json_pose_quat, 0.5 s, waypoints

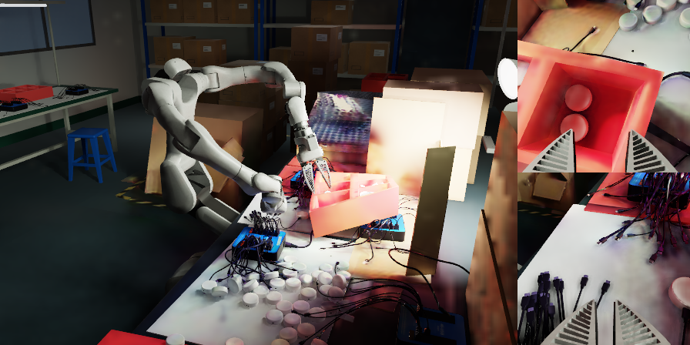R 429 -23 37, -20 74 -64, 96 27 1, 18. L 620 -27 177, 40 -21 -89, -81 -53 -24, 58. Camera 952 -1672 845, -32 88 -34, 94 34 0
{"right": {"position": [0.429, -0.023, 0.037], "rotation": [0.335, -0.544, -0.724, -0.260], "gripper": 0.018}, "left": {"position": [0.620, -0.027, 0.177], "rotation": [0.010, -0.842, 0.485, -0.234], "gripper": 0.058}}

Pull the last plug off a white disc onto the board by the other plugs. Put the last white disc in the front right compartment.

{"right": {"position": [0.504, -0.011, 0.035], "rotation": [0.307, -0.657, -0.600, -0.337], "gripper": 0.019}, "left": {"position": [0.505, 0.004, 0.136], "rotation": [-0.052, -0.848, 0.483, -0.212], "gripper": 0.059}}
